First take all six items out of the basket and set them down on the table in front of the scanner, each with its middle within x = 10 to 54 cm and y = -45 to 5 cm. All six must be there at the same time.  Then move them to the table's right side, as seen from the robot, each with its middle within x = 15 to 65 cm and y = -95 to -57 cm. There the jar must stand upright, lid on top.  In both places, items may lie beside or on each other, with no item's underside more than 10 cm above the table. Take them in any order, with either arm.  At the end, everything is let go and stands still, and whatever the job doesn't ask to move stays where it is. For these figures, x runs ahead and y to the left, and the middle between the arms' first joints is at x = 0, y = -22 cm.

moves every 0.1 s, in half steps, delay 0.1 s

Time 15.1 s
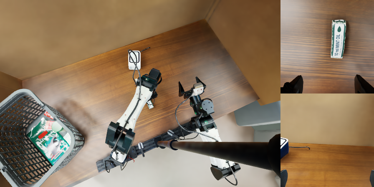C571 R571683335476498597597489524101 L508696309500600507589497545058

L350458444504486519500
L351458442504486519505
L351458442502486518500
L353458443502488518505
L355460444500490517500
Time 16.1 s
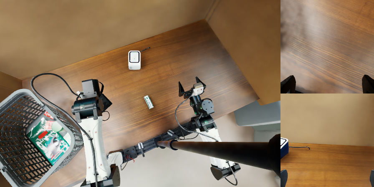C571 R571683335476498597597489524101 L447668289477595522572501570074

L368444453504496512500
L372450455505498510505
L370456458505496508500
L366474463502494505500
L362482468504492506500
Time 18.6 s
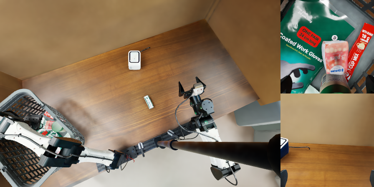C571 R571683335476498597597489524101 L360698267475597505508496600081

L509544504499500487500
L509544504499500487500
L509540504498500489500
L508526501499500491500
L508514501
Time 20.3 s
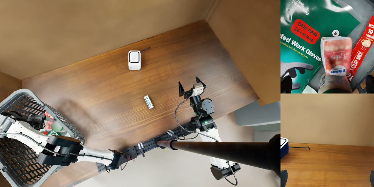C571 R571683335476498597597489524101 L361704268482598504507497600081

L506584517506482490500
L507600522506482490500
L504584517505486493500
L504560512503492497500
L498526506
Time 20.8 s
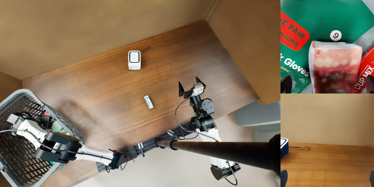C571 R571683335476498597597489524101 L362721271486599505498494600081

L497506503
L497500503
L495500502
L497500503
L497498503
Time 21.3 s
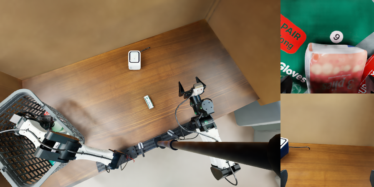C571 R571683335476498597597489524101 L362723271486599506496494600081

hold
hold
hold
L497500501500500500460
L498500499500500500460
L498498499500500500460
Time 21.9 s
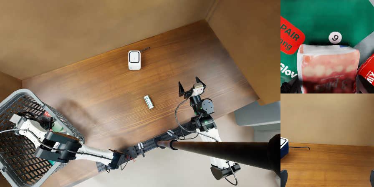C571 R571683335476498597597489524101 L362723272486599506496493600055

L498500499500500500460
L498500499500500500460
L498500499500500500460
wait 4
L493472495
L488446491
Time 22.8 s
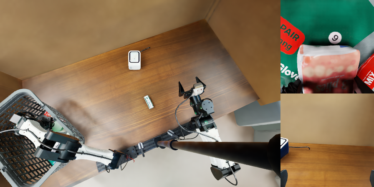C571 R571683335476498597597489524101 L362723271487599506496493600050

L480398490503500508490
L473364492506500517490
L476338491511502528490
L480316490513504537490
L495292492515508549490
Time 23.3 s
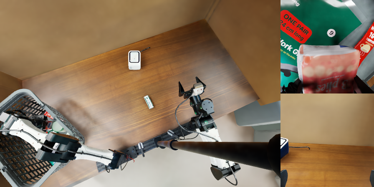C571 R571683335476498597597489524101 L361708271486599506496493600050

L504276495516512558490
L515274495517514562490
L523288496515516561490
L546308498511520556490
L566326502507526548490
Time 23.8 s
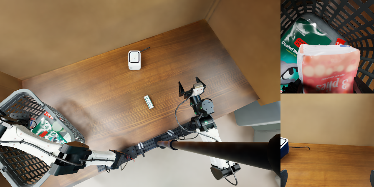C571 R571683335476498597597489524101 L361669271454586520507481598050

L600356507501532537490
L626380506499538530490
L655420509494542515490
L667448511492544505490
L668476514490542498490
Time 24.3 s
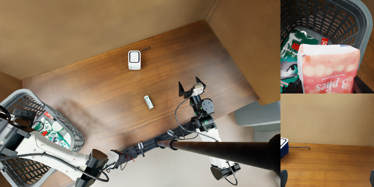C571 R571683335476498597597489524101 L383646273445577532530483594050

L667494513489542496490
L665508510490540494490
L662516507490536494490
L658528501489532496490
L653538499487528495490
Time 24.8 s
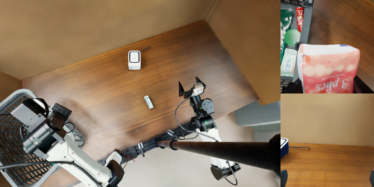C571 R571683335476498597597489524101 L419648279463584540557487581050

L644554494487520495490
L634562492487516495490
L626574491487510495490
L619580491489506496490
L614584493491504496490
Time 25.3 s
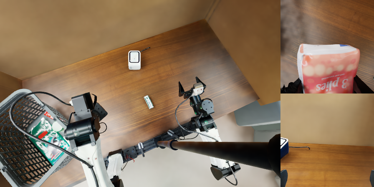C571 R571683335476498597597489524101 L453662282480591536576491565050

L609582495493502497490
L608582497493502497490
L610582500493502495490
L610588504491502495490
L610592504489504496490
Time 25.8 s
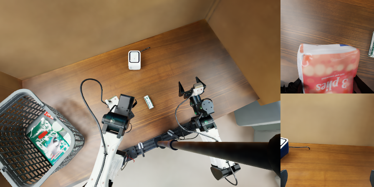C571 R571683335476498597597489524101 L481680284489595530584493554050

L611592502487506495490
L613592501487508495490
L614594499486510492490
L615596497484512492490
L595610494486510492490
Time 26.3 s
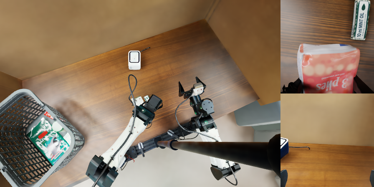C571 R571683335476498597597489524101 L508700287496597522590494544050

L576622491488510493490
L538620485490504498490
L512610481491502501490
L494582483
L491558486
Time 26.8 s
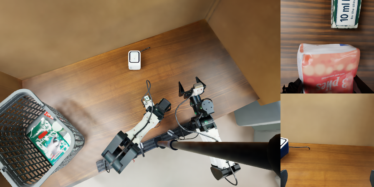C571 R571683335476498597597489524101 L521725288501599516592492539050

L491530490
L491512490
L492504493
L492502493
L492502493
L492502493
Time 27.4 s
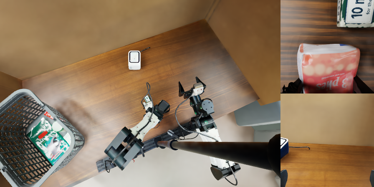C571 R571683335476498597597489524101 L521730287501599515592494539050

L495498496
L496496499
L496496499
L496496499
L498496499
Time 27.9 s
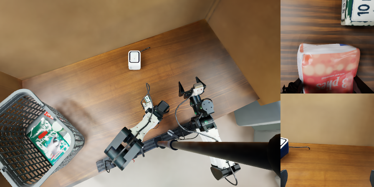C571 R571683335476498597597489524101 L520731286500599515592494539050

hold
hold
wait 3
L499496502502500501520
L501496503502500501520
L499494502502500501516
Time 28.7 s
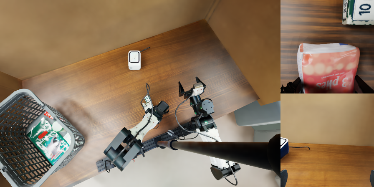C571 R571683335476498597597489524101 L520730286501599515592494540060

L500494500
L502466501
L502438501
L506390511
L516350525510498491500
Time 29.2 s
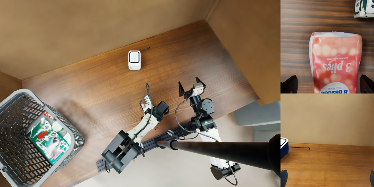C571 R571683335476498597597489524101 L517725283497599511592499540068

L485346522516488491500
L452358518520478493500
L409382508520468497506
L389394511524462499506
L377402508523460500506
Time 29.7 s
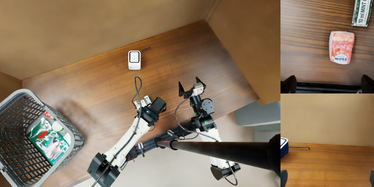C571 R571683335476498597597489524101 L507698282497598518587494549073

L374406505523458500500
L372406504523460502505
L370404503525462503500
L371402501524466505505
L370402499521468506500
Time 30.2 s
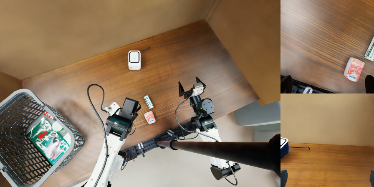C571 R571683335476498597597489524101 L479680279488595528566487574081

L368404496519470507505
L368408496517472507500
L370414493517474507505
L370418493516474504500
L367430494514474503500
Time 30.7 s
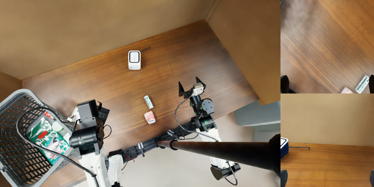C571 R571683335476498597597489524101 L448661275473590535538477589089

L362440496514472501500
L358450496517468500500
L353454499521466502500
L348464499523460502500
L345472496523456502500
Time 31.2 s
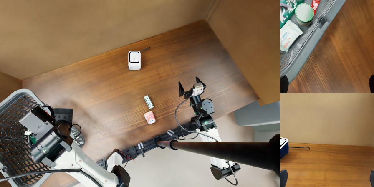C571 R571683335476498597597489524101 L417650270459585532508468595090

L342488492522450498500
L340500492524442494500
L351538492520436482500
L364572492514432469500
L401612496507438455500
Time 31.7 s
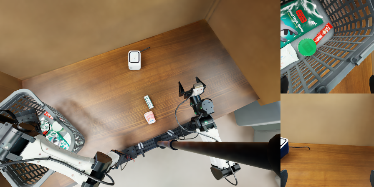C571 R571683335476498597597489524101 L386652267452584524472459587090

L435640496500444444500
L468650500495452440500
L481648504495460442500
L487632506496466449500
L489616506497470454500
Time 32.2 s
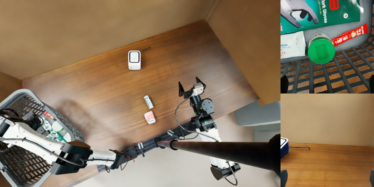C571 R571683335476498597597489524101 L378682267484599506434485574090

L490586509500478466500
L487564510503482475500
L488534508505488487500
L487518506505492493500
L488510504505494498500
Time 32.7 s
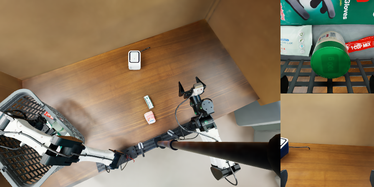C571 R571683335476498597597489524101 L379696267503600502425501566090

L486512503503496497500
L488512504503496497500
L486512503
L490512503
L493508502
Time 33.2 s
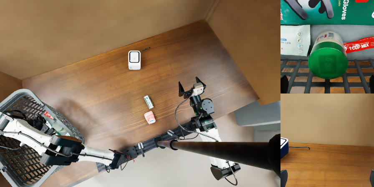C571 R571683335476498597597489524101 L378696268504600503424501565090

L497502501
hold
hold
hold
L505518504503500497500
L512538509507500494500
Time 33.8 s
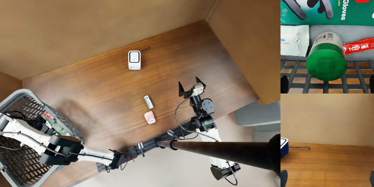C571 R571683335476498597597489524101 L377697268504600504424500564090

L524566511509500488500
L532580510510502487500
L531570510508502490500
L529556507504502495500
L524536505
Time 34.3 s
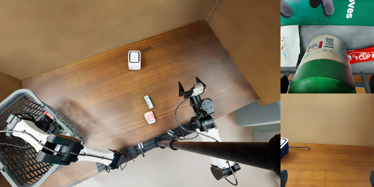C571 R571683335476498597597489524101 L379712270509599509423501564090

L523524502
L518506503
L516496502
L513490501
L513490501
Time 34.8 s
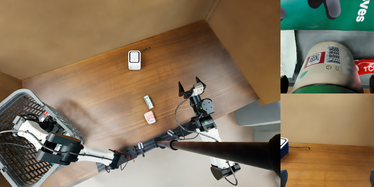C571 R571683335476498597597489524101 L380718270510599509423502564090

L513490501
L510488502
L505486504
L503492503
L503498503
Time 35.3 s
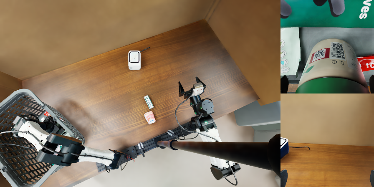C571 R571683335476498597597489524101 L381717270509599510423501564090

L503502503
L501502503
hold
hold
hold
L500502500501498498460
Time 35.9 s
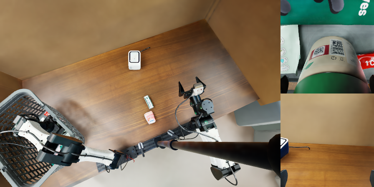C571 R571683335476498597597489524101 L381716271509599510423501564090

L500502500501500498460
L501502498500500500460
L499502497500500500460
L501502498499500497460
L501502498499500497460
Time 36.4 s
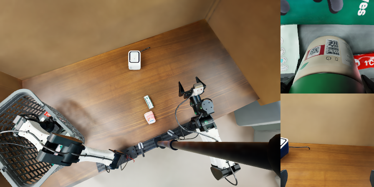C571 R571683335476498597597489524101 L381716271509599510423501564067

L498474499
L498446499
L484406498503500508490
L471380497506500517490
L463356490511502532490
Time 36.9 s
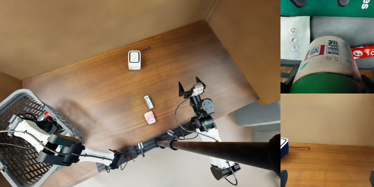C571 R571683335476498597597489524101 L383708270513599509423504564067

L459334484513506544490
L461314479514512559490
L464306477511516571490
L476306480506522579490
L478310481502524582490
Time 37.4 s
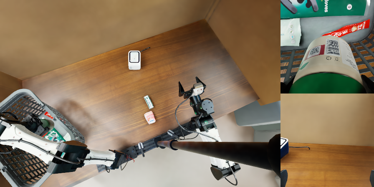C571 R571683335476498597597489524101 L378678269485597518429477567067

L505318482498534583490
L528324487495542580490
L583360496487554566490
L617400502482564551490
L640452509475568531490
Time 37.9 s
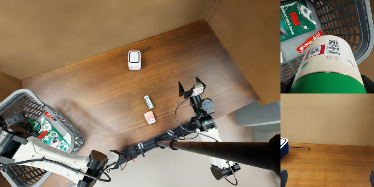C571 R571683335476498597597489524101 L385644267445578530467447578067

L646478516475570520490
L651510520470572510490
L648522521471574508490
L640546520467576502490
L631562516464576499490
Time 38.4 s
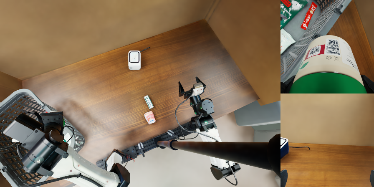C571 R571683335476498597597489524101 L418643270457580541511459591067

L613586514458574497490
L596600512455572495490
L579616507453570493490
L566626502452568492490
L558634501450568491490
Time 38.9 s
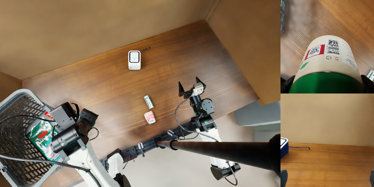C571 R571683335476498597597489524101 L443664273486594531553481583067

L552636503452570490490
L547642505450568489490
L548646504449568487490
L539648500459558490490
L530650499467548491490
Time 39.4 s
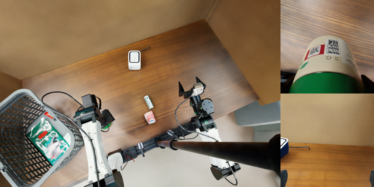C571 R571683335476498597597489524101 L456694274504600500583496555067

L516632493478532496490
L508616490486520499490
L500584489491512501490
L499560491491508501490
L497534492493506502490
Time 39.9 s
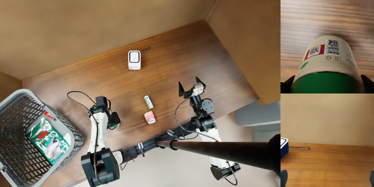C571 R571683335476498597597489524101 L460718274507599490591498542067

L496518494495506502490
L496510494497506503490
L494508498497506503490
L497506497497504503490
L496506499497504503490
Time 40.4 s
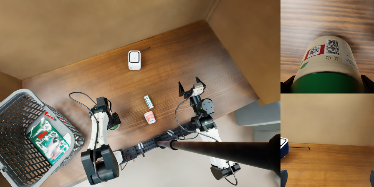C571 R571683335476498597597489524101 L460722274507599488591498541067

L496506499
L497504497
hold
hold
hold
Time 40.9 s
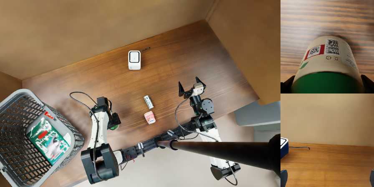C571 R571683335476498597597489524101 L459722273506599487592500540067

hold
L502500501500500500520
L502498501500500500520
L500496500500500500517
L500494500
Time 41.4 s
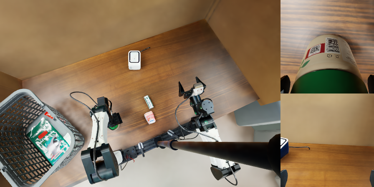C571 R571683335476498597597489524101 L459722273506599487592500540086

L499468502
L499440504
L496390516506500500500
L492354527514500503500
L485338528524498509500
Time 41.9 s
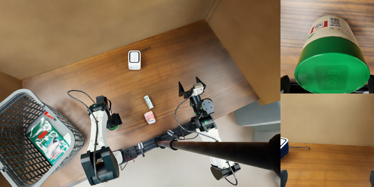C571 R571683335476498597597489524101 L460712270508598480592501539086

L478336524530496512500
L461340513543490523500
L446342507554486532500
L431344495561482536500
L423342487560482538500
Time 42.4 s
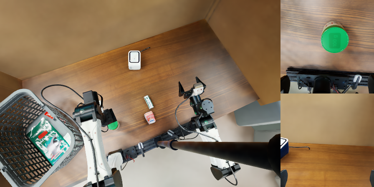C571 R571683335476498597597489524101 L454680273497600503590502544086

L414352478553482540500
L408360473547484540500
L391378466537484538500
L381388465530486538500
L375412462517490532500
